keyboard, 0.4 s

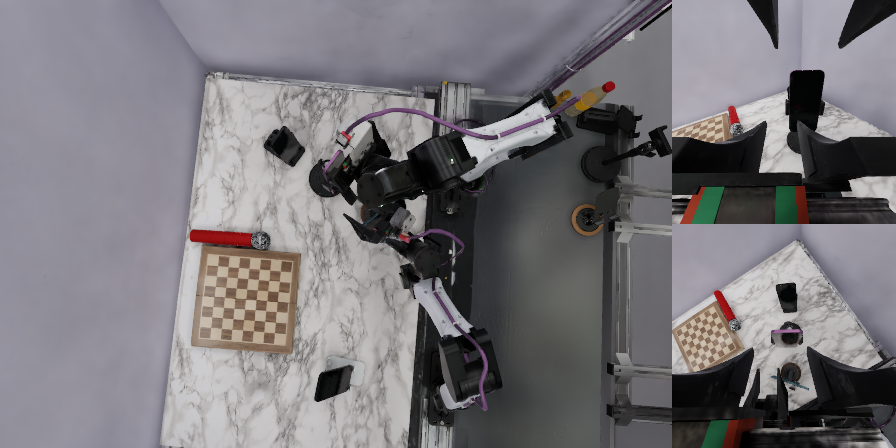R 19 737 186, -70 57 42, 57 10 81, 86. L 45 841 109, -79 -22 57, 57 7 82, 50. Camera 1054, 0 100 8, 100 0 0

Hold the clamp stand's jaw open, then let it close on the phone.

R> s1 L> a1 r2 s1 x1
